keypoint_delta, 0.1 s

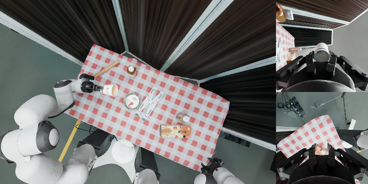R 416 899 -385, 0 100 0, -79 0 -61, 42. L -202 872 62, 91 -40 -11, -40 -91 6, 55. Camera 1143, 0 100 5, 100 0 0

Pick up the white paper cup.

R500500500496500497504500503 L499502501500500500500501499
